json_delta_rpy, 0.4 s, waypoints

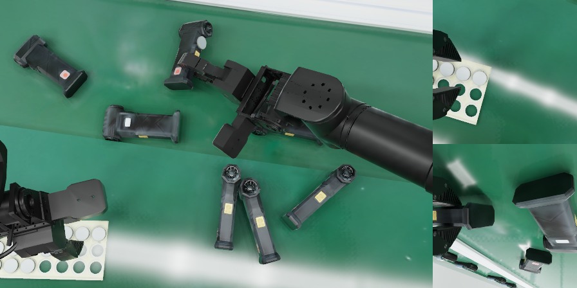R 539 118 27, 44 73 -52, 7 55 83, 28. L 170 267 57, 0 0 -100, -93 -37 0, 37. Camera 157 6 810, 27 4 -96, 14 -99 0

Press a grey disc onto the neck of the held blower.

{"right": {"position": {"x": -3.0, "y": 1.9, "z": -0.9}, "rotation": {"roll": 0.2, "pitch": 0.2, "yaw": 0.3}, "grip": 0.00}, "left": {"position": {"x": 0.2, "y": -0.3, "z": 0.1}, "rotation": {"roll": -0.1, "pitch": -0.1, "yaw": 0.0}}}
